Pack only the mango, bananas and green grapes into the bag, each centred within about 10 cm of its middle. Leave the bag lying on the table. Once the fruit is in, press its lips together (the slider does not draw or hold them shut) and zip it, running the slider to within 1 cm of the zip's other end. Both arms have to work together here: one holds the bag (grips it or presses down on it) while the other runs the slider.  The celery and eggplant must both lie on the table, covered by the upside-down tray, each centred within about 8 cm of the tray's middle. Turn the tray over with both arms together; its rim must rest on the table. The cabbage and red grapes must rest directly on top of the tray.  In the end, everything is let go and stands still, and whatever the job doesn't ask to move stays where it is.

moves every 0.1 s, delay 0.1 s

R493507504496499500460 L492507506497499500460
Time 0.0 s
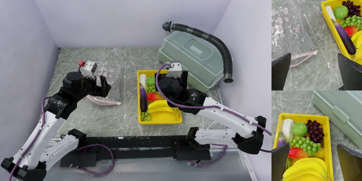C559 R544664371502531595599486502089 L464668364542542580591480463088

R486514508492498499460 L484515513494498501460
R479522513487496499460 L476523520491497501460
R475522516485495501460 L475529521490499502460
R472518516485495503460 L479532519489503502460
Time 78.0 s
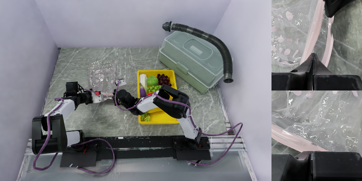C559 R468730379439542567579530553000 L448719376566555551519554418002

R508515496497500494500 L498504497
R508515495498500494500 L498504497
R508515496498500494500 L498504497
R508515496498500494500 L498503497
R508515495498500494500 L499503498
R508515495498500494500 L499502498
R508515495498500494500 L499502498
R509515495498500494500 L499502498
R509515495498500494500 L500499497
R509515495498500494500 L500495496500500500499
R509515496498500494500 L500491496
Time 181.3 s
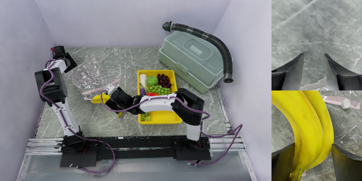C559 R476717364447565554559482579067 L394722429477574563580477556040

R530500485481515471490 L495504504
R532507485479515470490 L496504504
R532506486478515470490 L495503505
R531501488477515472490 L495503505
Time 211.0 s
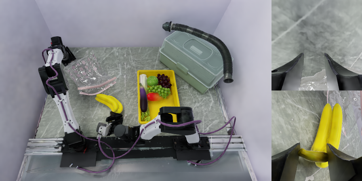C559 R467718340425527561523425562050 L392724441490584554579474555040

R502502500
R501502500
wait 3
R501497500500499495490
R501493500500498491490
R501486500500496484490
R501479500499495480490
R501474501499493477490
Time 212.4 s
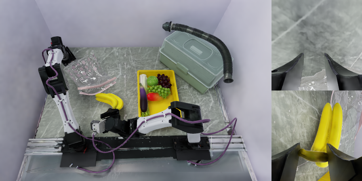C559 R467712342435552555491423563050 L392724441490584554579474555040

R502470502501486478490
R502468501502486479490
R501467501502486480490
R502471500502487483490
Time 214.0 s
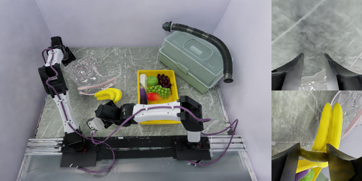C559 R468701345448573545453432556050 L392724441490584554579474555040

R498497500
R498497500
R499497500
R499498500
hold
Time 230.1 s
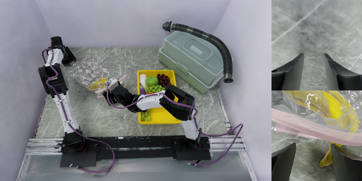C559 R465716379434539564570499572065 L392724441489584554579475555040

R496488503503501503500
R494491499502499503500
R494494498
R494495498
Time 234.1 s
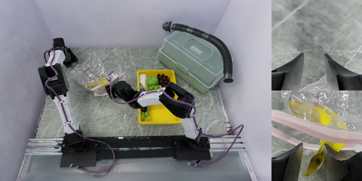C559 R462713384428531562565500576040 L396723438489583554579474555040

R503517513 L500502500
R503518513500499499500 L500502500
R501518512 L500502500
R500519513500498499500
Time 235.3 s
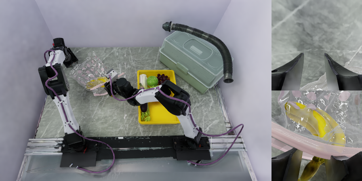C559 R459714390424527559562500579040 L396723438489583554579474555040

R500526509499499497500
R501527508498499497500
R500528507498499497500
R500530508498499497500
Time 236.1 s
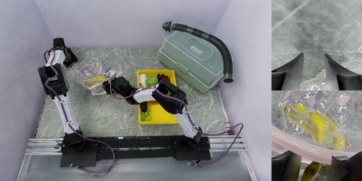C559 R455714393422523558559501580040 L396723438489583554579474555040

R507530503496500495500
R507530503496500495500
R507529502496500495500
R507528500496500494500
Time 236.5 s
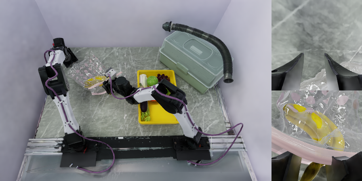C559 R455715394421521558560501580040 L396723438489583554579474555040

R506527497495500493500
R506527495495500493500
R506526495495500493500
R506526494495500493500
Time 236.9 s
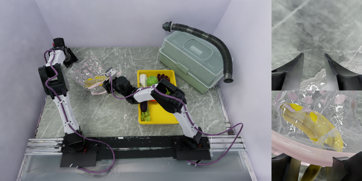C559 R455715395421521558560500580040 L396723438489583554579474555040

R506526494495500493500
R506516495495500494532
R505507496496499495532
R506505496496500495524
R507503497497501495500
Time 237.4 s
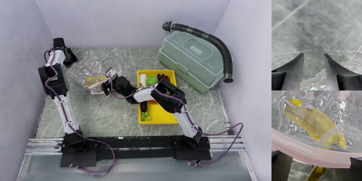C559 R455716394421522557558500581071 L396723438489583554579474555040

R513498492497501496500
R519494486497501496500
R525490481497501497500
R528482478
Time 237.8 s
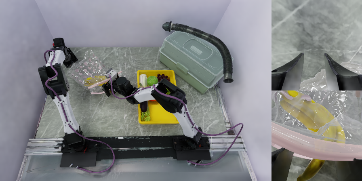C559 R459720392422529556559499581072 L396723438489583554579474555040

R527473480499501501500
R524467482501501503500
R515465488502501505500
R513465489503501505500
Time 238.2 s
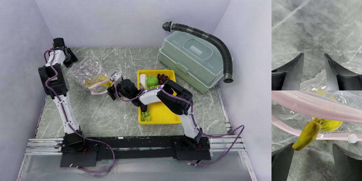C559 R467720387424534555559499581072 L396724438489583554579474555040

R512468489503501505500
R515472488502501504500
R512471490502501505500
R509470492503501506500
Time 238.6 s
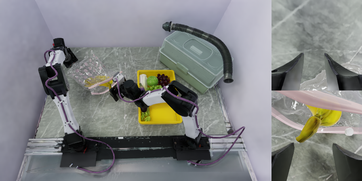C559 R471718385424535555559499581072 L396724438489584554579475555040

R508471493503501506500
R509473492503501505500
R508472492503501505500
R508470492503501505500
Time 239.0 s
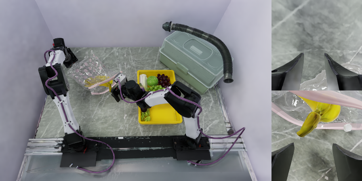C559 R473717383424535555559499581072 L396724438489584554579475555040

R507472493503501505500
R505474494503501505500
R503477495503501505500
R503478496502501505500
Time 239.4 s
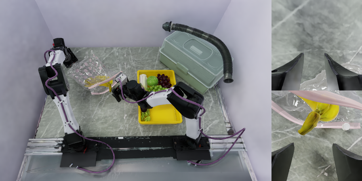C559 R474715383424535555559499581072 L396724438489584554579474555040

R502478496502501505500
R502478496503501505500
R501478497503501505500
R499482497502501505500
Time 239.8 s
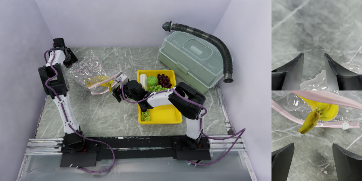C559 R475713382424534555559499581072 L396724438489584554579474555040

R498490499501501503500
R498497500
hold
hold
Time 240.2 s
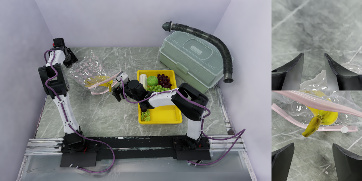C559 R475710381423531556559500581072 L396724438489584554579474555040

hold
hold
hold
R499502500
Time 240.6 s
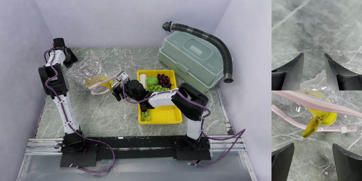C559 R475709382423530557559500580072 L396724438489584554579474555040

R499503500
R500502500
R500502500
R500502500
R500502500
R500502500
R500502500
R500502500
hold
R500502500
R498505500500499500460
R497507500500498500460
R496510499500497500461
R496508499500497500488
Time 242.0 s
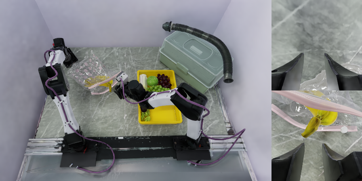C559 R474711382423531556559500580032 L396724438489584554579474555040

R496506499501496501492
R495505499501496501500
R495506499501496501500
R496506499501496500500
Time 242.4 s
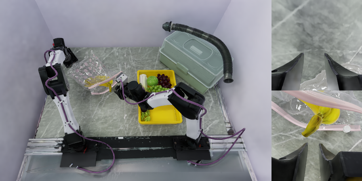C559 R473713382423531555558501581022 L396724438489584554579474555040

R496506499501496500500
R495506499501495501500
R495506500501495501500
R496506500501495500500
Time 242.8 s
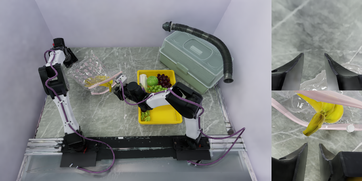C559 R472716381421531553556501583022 L396724438489584554579474555040

R497502501502496500500
R498498502502497501500
R496496505502498501500
R495497507
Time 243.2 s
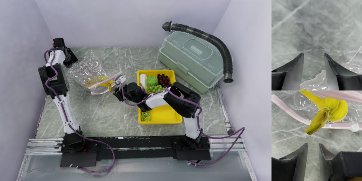C559 R471717380420531551554502584022 L396724438489584554579474555040

R493498508
R492495509
R490491510503499501500
R490491511503499501500
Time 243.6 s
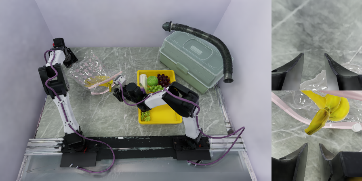C559 R470719381420532551554502584022 L396724438489584554579474555040

R490493511
R492495510
R492495510
R492495510
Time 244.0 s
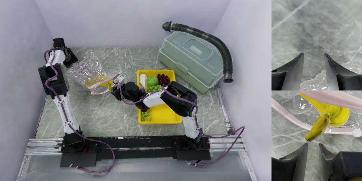C559 R468718382420530551554502584022 L396724438489584554579474555040

R491495511
R493497510
R493498510
R493498510
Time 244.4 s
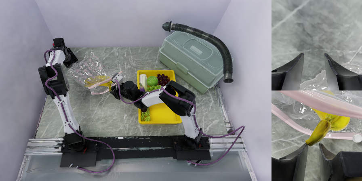C559 R466718384419529551554502584022 L396724438489584554579474555040

R492498511
R494497510
R494498510
R493498510
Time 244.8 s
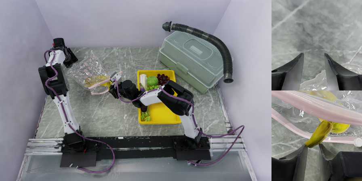C559 R464718385419529551554502584022 L396724438489584554579474555040

R492498511
R493498509
R494498509
R493498510
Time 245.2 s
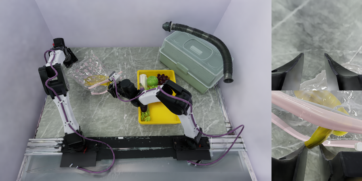C559 R462718386419530551554502584022 L396724438489584554579474555040

R492497511
R494498510
R494498509
R494499510
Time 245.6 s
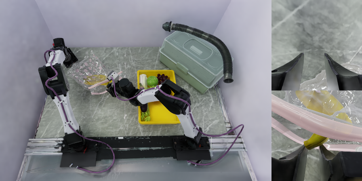C559 R460718388419530551554502584022 L396724438489584554579474555040

R492498511
R493498510
R493497509
R493497510
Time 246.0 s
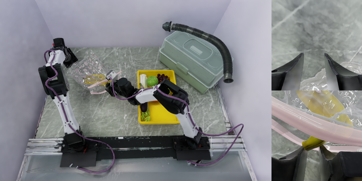C559 R458719389420530551554502584022 L396724438489584554579474555040

R492497511502499500500
R493497510
R493497510
R492495511
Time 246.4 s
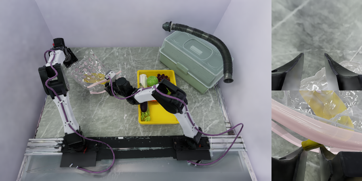C559 R456720390420530551554502584022 L396724438489584554579474555040

R491493512
R492493511
R492493511
R492493511
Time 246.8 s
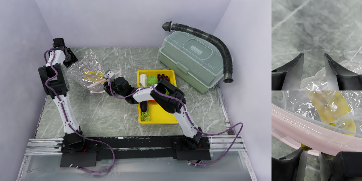C559 R454721391420530551554502584022 L396724438489583554579475555040

R490493512
R492493511
R495493509
R497492508
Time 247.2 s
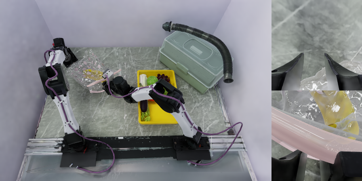C559 R452721392420530551554502584022 L396724438489583554579475556040

R497491507
R498492507
R498491507
R498492506
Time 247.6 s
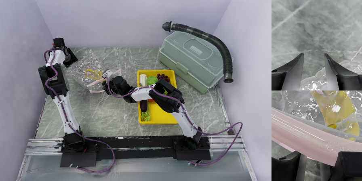C559 R452721393420530551554501584022 L396724438489583554579475556040

R498494504
R500497503
R502501502
R501501502
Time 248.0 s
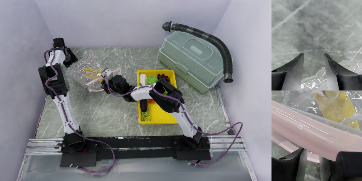C559 R451719393419529550553501585022 L396724438489583554579475556040

R501501502
hold
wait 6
R508495494500500501508
R516492488500500500508
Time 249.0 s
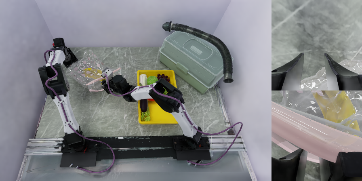C559 R451720394419529550553500585024 L396724438489583554579475556040

R524489481500500500506
R530481477
R529468476502500503500
R527462477502500504500
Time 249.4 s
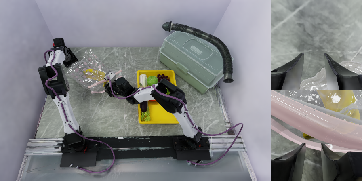C559 R459721389420534550553500585030 L396724438489584554579475556040

R529463477501500502520
R531468476499499499520
R540464473496499494515
R549462471492498488500
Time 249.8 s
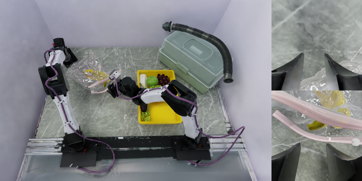C559 R466710384419531550553500585049 L396724438489584554579475556040

R555468473489498484524
R557479476488497482524
R550499478487497481518
R549512481485495477500
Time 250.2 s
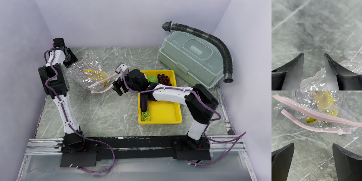C559 R480696382423541549553499585073 L396724438489584554579475556040

R549512483484494475500
R553506486484493474500
R557501487485493475500
R545501484488493481500
